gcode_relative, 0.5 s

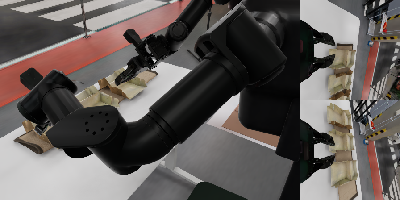R 553 -100 143, 66 6 -75, -9 -98 -16, 39. L 589 271 143, 60 -18 -78, -7 -98 17, 39. Camera -95 757 737, 43 -73 -54, -86 -51 0

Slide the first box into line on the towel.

M2
